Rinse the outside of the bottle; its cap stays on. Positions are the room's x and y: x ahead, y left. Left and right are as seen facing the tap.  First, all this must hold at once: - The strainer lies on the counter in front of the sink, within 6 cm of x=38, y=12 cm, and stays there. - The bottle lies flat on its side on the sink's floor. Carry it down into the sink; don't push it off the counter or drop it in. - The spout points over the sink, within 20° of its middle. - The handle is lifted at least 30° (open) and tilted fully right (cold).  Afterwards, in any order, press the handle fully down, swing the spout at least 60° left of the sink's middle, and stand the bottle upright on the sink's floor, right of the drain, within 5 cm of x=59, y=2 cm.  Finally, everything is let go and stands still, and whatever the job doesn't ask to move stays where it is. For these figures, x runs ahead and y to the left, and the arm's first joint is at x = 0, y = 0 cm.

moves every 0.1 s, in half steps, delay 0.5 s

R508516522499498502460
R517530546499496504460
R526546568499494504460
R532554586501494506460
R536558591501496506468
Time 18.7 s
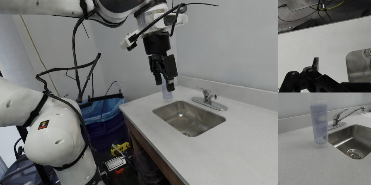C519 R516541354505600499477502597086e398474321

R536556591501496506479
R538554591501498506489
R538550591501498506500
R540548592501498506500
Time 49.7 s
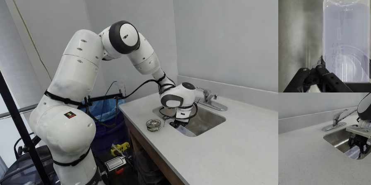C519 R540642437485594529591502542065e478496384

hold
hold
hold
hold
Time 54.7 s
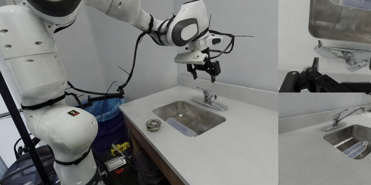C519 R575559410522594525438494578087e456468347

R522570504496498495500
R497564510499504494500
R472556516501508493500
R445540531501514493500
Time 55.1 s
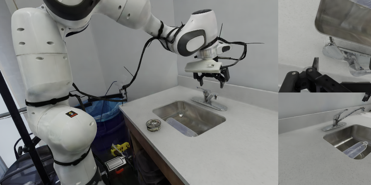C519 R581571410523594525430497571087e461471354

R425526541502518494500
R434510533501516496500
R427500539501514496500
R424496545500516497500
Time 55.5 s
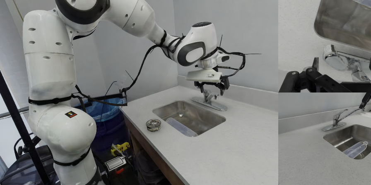C519 R580579412525594525431499573087e463473358

R441496537500514497500
R438496551500514497500
R440496557500516497500
R456496544500514497500
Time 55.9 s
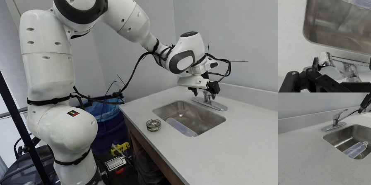C519 R572582418528593523438499578087e460471357

R455498554500516497500
R458498561498518496500
R469498547498514496500
R474498550498512496500
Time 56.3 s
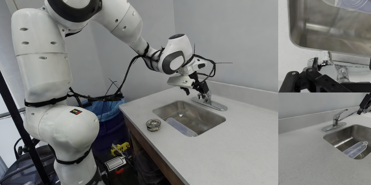C519 R564582424529593522443499582087e457470356

R482498552498514496500
R487500556498514496500
R489502560496514495500
R510498543496512495500
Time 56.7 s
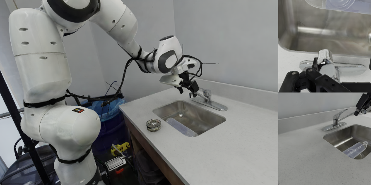C519 R557582433530593520449499586087e455470357

R532492525496508492500
R556484500496504489500
R572478482498502486500
R582478473499498484500
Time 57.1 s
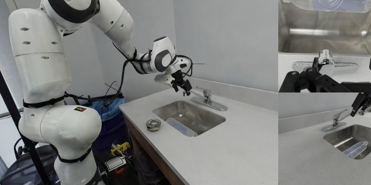C519 R552581441532593520454497589087e454470359

R590480469499496484500
R592494486501494483500
R590504504499494484500
R580516521501494486500
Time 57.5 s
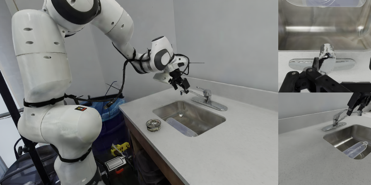C519 R557578442535591521457496590087e455471360

R557520524499496489500
R550522526497496490500
R547520524499496492500
R546516523499496492500
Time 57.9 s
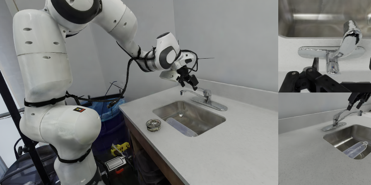C519 R568574438541588523455497589087e457472361

R544516519499498492500
R541516516498498493500
R538516517499496494500
R535514517499496494500
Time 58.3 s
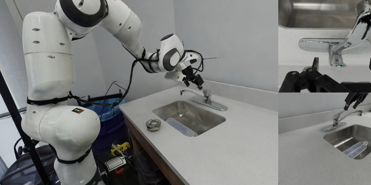C519 R573576441543587524454498589087e460474365

R535514517499496494500
R530514513498498493500
R524514511496498495500
R520514510
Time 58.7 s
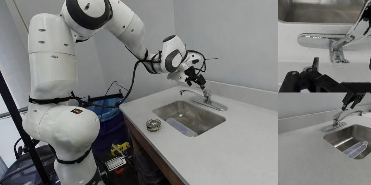C519 R577576442545586525454498589087e462476367

R517512508
R515512507
R515512507
R514510505
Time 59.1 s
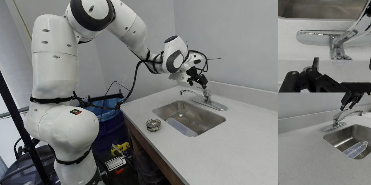C519 R579577443546585525454498589087e463477368

R510508503
R507504501
R504500498
R501496498
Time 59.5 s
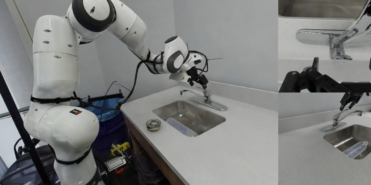C519 R580577444546585525454499589087e463477369

R500496497
R497496498
R497498498
R497498498
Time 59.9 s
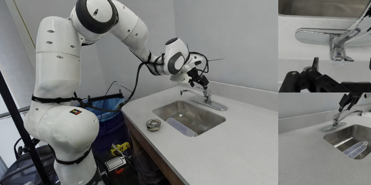C519 R581579444547585524453500588087e464479371

R497498498
R496498499
R496498499
R496498499
R494500498502500501460
R494500498502500501460
R494500498502500501460
R494500498502500501460
R494500498502500501460
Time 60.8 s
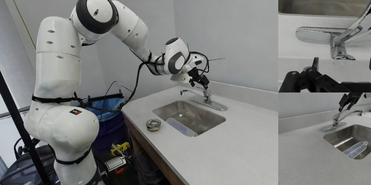C519 R582578444547585524453500588087e464479371

R493500499502500501460
R493500499502500501460
R493502499500500500464
R493500499500498503464
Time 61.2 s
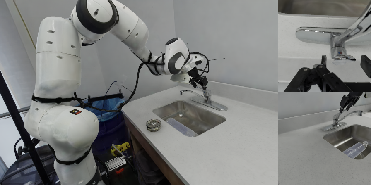C519 R582578444547585524453500588047e464479371

R494500501500498503464
R503492502496498512490
R509486505491496521490
R521478509488494531490
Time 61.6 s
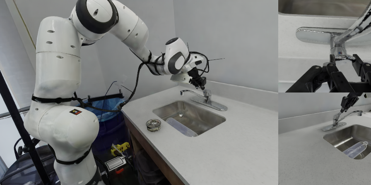C519 R582578444547585525453500589036e464478371

R533472510488492539490
R546466513491488541490
R556464513492486542490
R563468513498482542490
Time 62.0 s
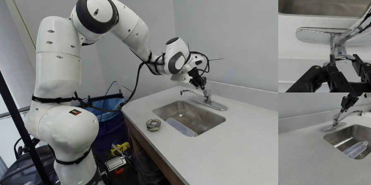C519 R582578444543587524453499588036e466479370

R569472516502480540490
R573478516506478535490
R576480519509478530490
R578486523516480522490
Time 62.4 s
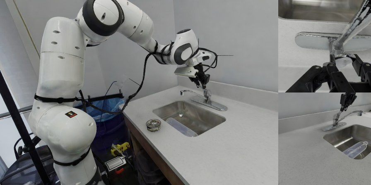C519 R585576444522595521449493586036e473483371

R582490525522482514490
R579496526522486507490
R574502522519490505490
R563506516513496503490
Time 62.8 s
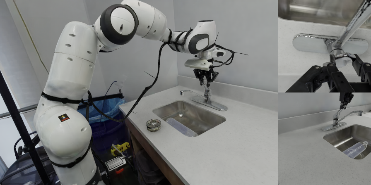C519 R589574443502597524443482580035e482491371

R557510511508500499490
R545512507505502496490
R534512501
R524512496
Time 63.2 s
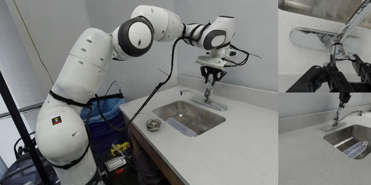C519 R595573443491594532438470572035e492500370

R518512493
R515510491
R509510489
R509510489
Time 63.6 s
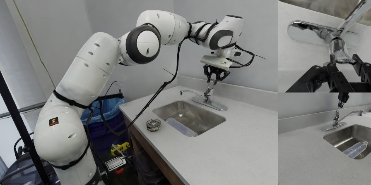C519 R598573444490593535437467570035e496504370

R509510489
R509510489
R509510489
R509510489
R509510489
R509510489
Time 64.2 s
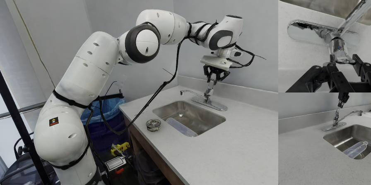C519 R598573444491593536437466570035e495503370

R509510489
R509510489
R509510489
R509510489
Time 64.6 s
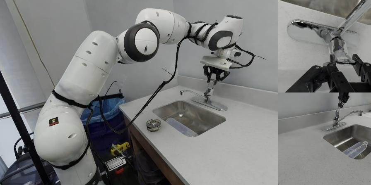C519 R598573444491592537437466570035e495502369

R509510489
R509510489
R495512486499506494490
R482512484501512486490
R469514481503516480490
R454514477504518478490
R444520474507518478490
R438526469511516476490
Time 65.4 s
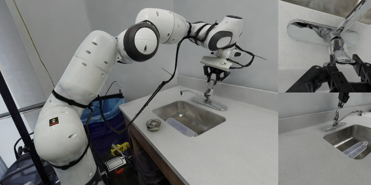C519 R597573444492592538437466570035e493500369

R436534468514516475490
R432540467517516475490
R435544470516514479490
R437546474515512481490
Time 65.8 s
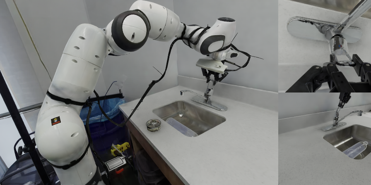C519 R595573444508590543438471573035e484489366

R445546480509506489490
R453544486504502495490
R462540491
R471534495
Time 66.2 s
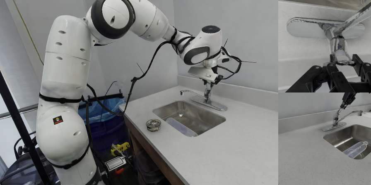C519 R590575441524583550440472575035e476482363

R469534494
R468536495498494506490
R466538494498494506490
R471532495497494508490
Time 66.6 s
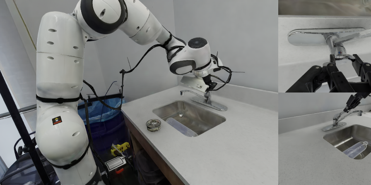C519 R585579438532579553442472577035e472478361

R475526496497494508490
R480520497497494508490
R484514498497494508490
R484514498497494508490
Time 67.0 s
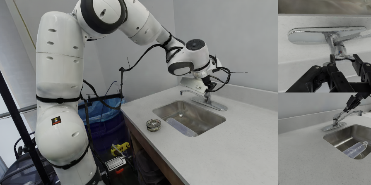C519 R585579438534578553442473577035e472478361

R484514498497494508490
R484514498497494508490
R484514498497494508490
R484514498497494508490
R484514498497494508490
R484514498497494508490
R484514498497494508490
R484514498497494508490
R484514498497494508490
R484514498497494508490
R484514498497494508490
R484514498497494508490
R484514498497494508540
R484512498497494508540
R484512498497494508540
R489502511499494507540
R484490511494494505533
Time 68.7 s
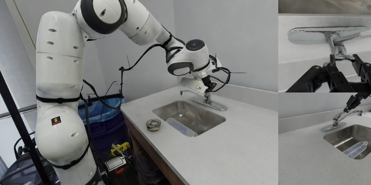C519 R585579438534578553442473577035e472478361

R482482501489498504523
R472480471477500500514
R460482447467502500500
R463484459474502500500
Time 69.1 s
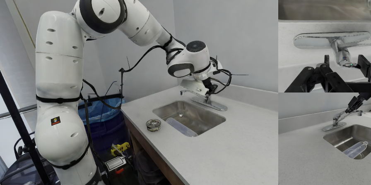C519 R584583434532580551442474577064e472477360

R457482454473502499500
R455482447468502498500
R466486459474502498500
R451488472479510501500
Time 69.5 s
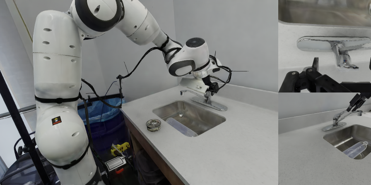C519 R582581430531585542440483578087e469476359

R437490484482518504500
R425498512492530507500
R418500540504538508500
R436500547509532507500
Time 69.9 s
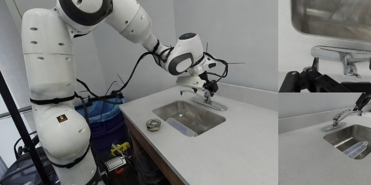C519 R575580420532591526441498580087e462472355

R447496562511534509500
R454492573511538509500
R466488570509532507500
R465488584512534507500
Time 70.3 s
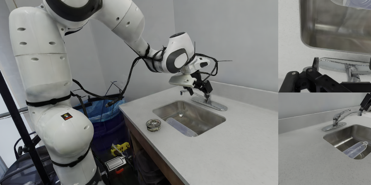C519 R564582419531594517452500588087e458470353

R468486597512538507500
R477484588511532506500
R483484603509534507500
R490486611511538509500
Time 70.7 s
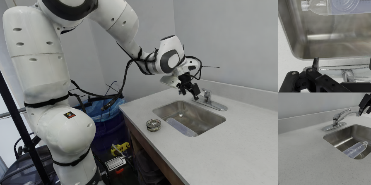C519 R557583425529594516468494595087e455469353

R499490603509534505500
R506494613509536505500
R510498621509540507500
R514498609508532506500
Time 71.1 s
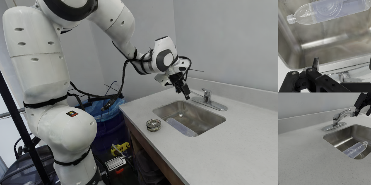C519 R551582433528595516483489598087e455469354

R521500620509536507500
R523502627511540509500
R523502614509534507500
R526504624511536509500
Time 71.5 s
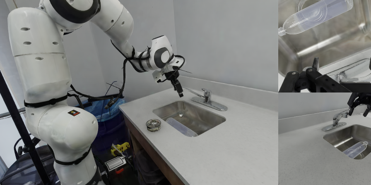C519 R548581442527595515502484599087e455470358

R531504630513540510500
R529504616511534509500
R533506614509532507500
R535508611509532507500
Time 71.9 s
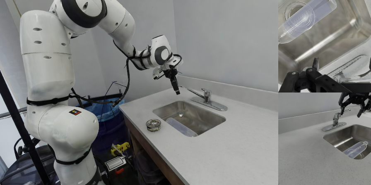C519 R550580454526596513522481596087e458474366

R538508611511532509500
R538510611511532509500
R533510594509530507500
R528512575509528507500
